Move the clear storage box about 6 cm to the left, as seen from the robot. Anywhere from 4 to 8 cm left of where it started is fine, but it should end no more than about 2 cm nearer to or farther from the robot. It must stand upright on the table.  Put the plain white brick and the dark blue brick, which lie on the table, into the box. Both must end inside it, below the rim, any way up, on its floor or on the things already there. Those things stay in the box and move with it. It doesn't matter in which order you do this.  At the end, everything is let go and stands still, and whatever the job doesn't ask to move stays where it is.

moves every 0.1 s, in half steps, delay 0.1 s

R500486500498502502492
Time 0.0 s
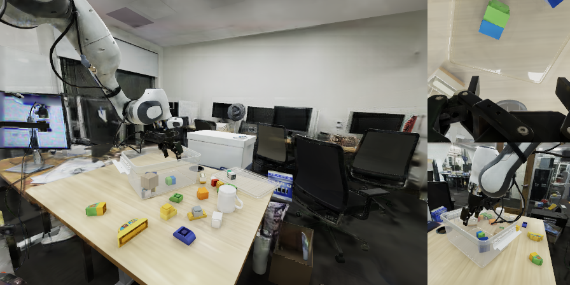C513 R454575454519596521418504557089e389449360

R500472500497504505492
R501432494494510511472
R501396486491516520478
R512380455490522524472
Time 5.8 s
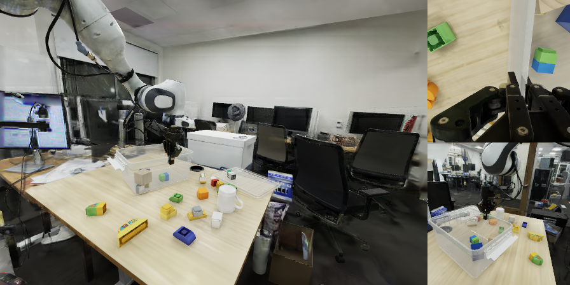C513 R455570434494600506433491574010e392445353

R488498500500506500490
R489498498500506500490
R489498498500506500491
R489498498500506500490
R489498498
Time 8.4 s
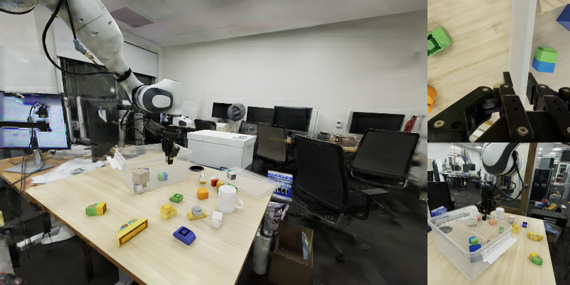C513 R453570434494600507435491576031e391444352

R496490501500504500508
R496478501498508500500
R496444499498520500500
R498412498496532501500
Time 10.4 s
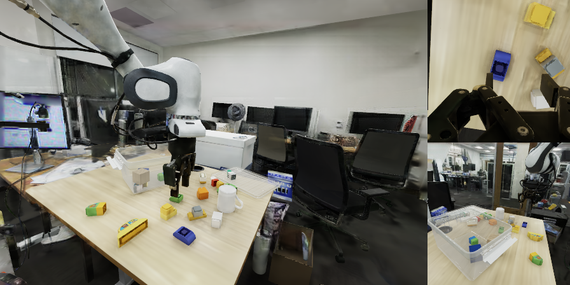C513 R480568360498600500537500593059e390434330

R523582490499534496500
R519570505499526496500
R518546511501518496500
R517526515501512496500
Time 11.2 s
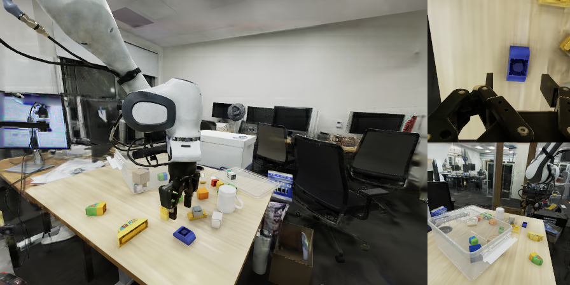C513 R481578357499600499550501587059e395437334

R513510516502504498500
R510510510
R507508507
R505504503
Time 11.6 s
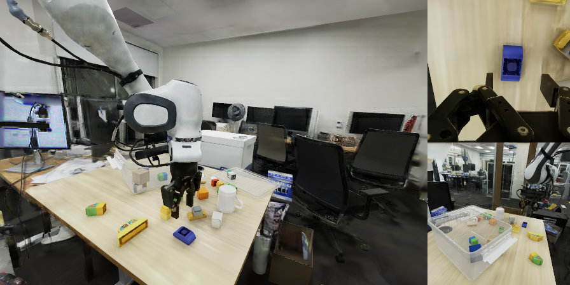C513 R483579359500600500551500586059e396438335

hold
hold
hold
R498498498
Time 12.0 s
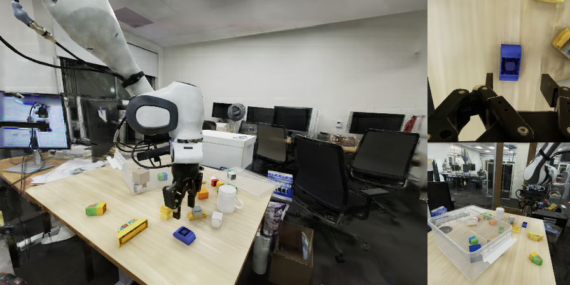C513 R484579359500600500551500586059e397439336

R498498498
R498498498
R498498498
R498498498
R498498498
R498498498
R498498498
R498498498
R498498498
R498498498
R498498498
R506518501501502496500
R517540505503504493500
R517566503503504493500
R514590501501504496500
R511594496
R511586496
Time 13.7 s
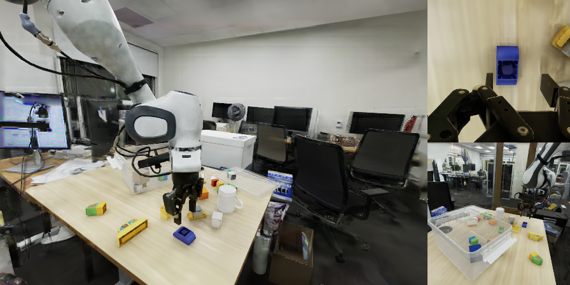C513 R484588360502600501555497583059e401442338

R514574497
R516564501
R516554501
R514550501
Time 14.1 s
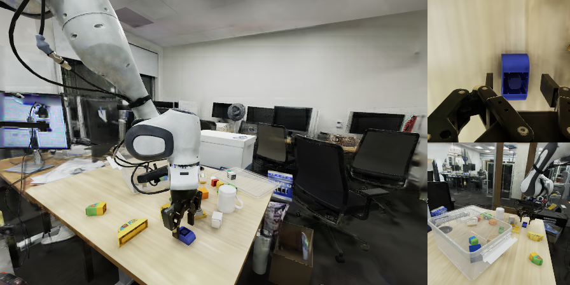C513 R484596359502600501556498583059e405447341

R514538501500496500460
R513528502500496500460
R514518501500496498460
R513514502500494498460
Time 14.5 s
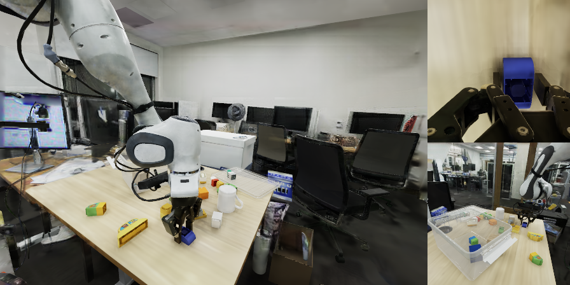C513 R484600359502600501556499583034e407449342

R500492498499494504466
R488474492498496509468
R486434492498492509468
R490394492497490507468
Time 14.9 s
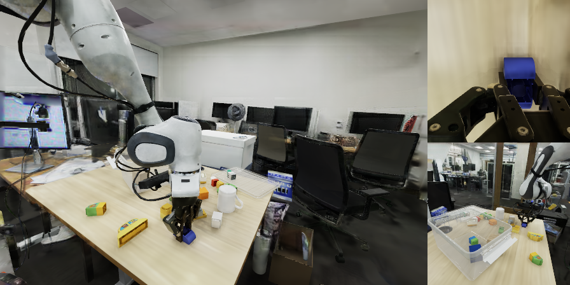C513 R483599359500600501555499583032e406447341

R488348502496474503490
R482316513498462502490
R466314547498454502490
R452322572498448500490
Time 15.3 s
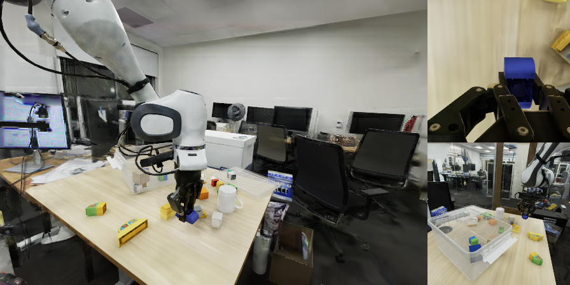C513 R484576363499600501543500590025e397439336

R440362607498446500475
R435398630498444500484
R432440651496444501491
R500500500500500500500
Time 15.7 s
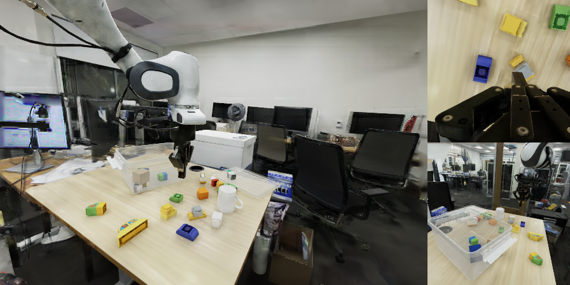C513 R476557383500600503518497598000e387432331

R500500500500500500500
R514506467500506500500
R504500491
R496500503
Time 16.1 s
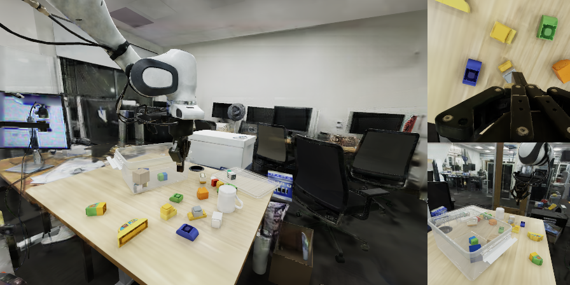C513 R476557382500600503519497598000e386432331

R497500505
R496500503
R501510496500500500514
R506518487500504500506
R519544462498514500520
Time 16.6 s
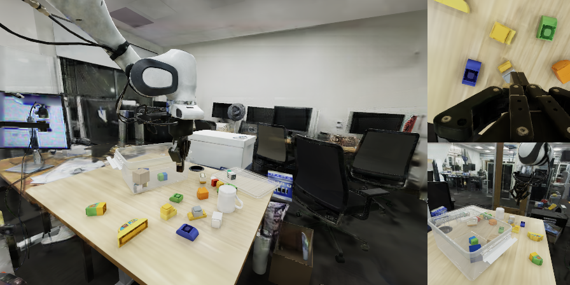C513 R476557382500600503519497598012e386432331

R531568437496522499512
R542590417496530499535
R548604406494536499524
R545598414494534501529
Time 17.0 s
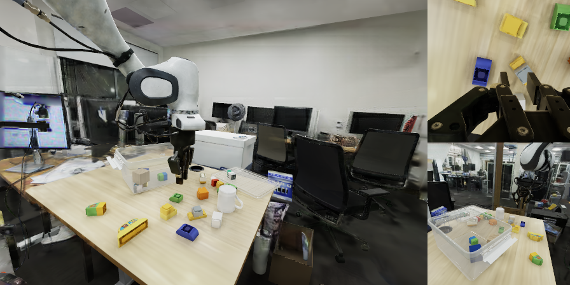C513 R480567373500600503529498596037e390435333

R541586427494532501519
R531564449496524499514
R526544467498520498505
R519526484498514498500
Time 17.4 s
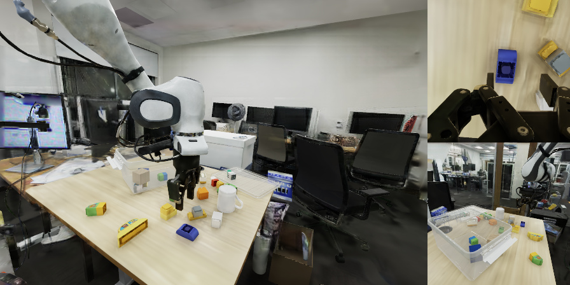C513 R484577363500600501540499592061e396438336

R515512491498510498500
R513506495498508498500
R512504498498506500500
R511504496498506500500
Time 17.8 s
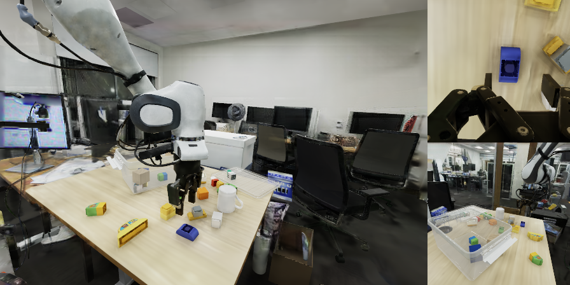C513 R484578363500600501541499591061e397439336

R511506496498506500500
R509506496
R506506497
R504504497
